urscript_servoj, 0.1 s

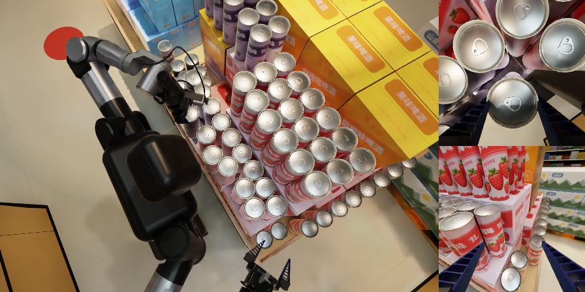R joints 75 -51 -51 -126 11 -43 -11, 245 -401 226, 88 40 -24, 42 -91 0, 103. L joints 39 101 74 -149 113 75 68, 231 228 213, 26 -21 -94, -62 -78 1, 78. Camera 132 -195 1145, 14 25 -96, 87 -50 0
servoj([1.3047, -0.8885, -0.8899, -2.1945, 0.1867, -0.7493, -0.1862]) # right
rq_move(0) # right
servoj([0.6837, 1.7640, 1.2998, -2.5972, 1.9754, 1.3092, 1.1860]) # left
rq_move(64) # left

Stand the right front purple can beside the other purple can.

servoj([0.6754, 1.6902, 1.3161, -2.6013, 1.9866, 1.3524, 1.2352]) # left
rq_move(91) # left
